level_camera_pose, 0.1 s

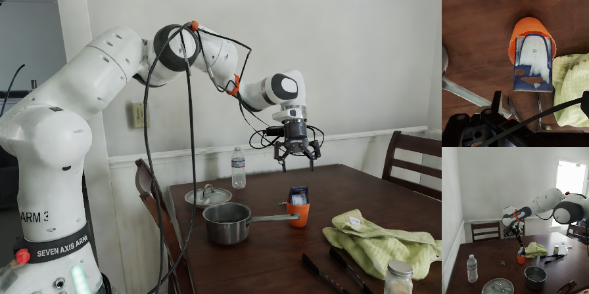R 243 299 909, -1 93 -37, 100 2 0, 88. Camera 483, -1 22 98, 100 4 0
R561575477499593463600502500088

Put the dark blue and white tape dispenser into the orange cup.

R561575477499593463600501500089
